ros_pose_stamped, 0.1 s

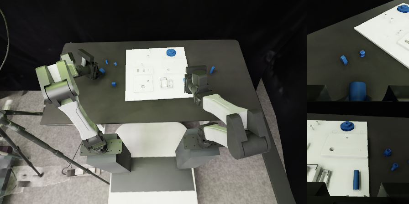R 295 -214 56, 83 4 -56, 4 -100 0, 28. L 436 296 31, 64 -55 -54, -66 -75 0, 29. Camera -192 2 830, 46 -2 -89, -6 -100 -1
right_pose: {position: {x: 0.2949, y: -0.2135, z: 0.0562}, orientation: {x: -0.882, y: -0.020, z: -0.471, w: 0.011}}
right_gripper: {position: 0.0277}
left_pose: {position: {x: 0.4364, y: 0.2962, z: 0.0310}, orientation: {x: 0.822, y: -0.308, z: 0.449, w: 0.167}}
left_gripper: {position: 0.0289}

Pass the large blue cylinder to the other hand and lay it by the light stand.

right_pose: {position: {x: 0.2944, y: -0.2135, z: 0.0553}, orientation: {x: -0.883, y: -0.020, z: -0.469, w: 0.011}}
left_pose: {position: {x: 0.4346, y: 0.3016, z: 0.0251}, orientation: {x: 0.830, y: -0.300, z: 0.444, w: 0.157}}
left_gripper: {position: 0.0180}
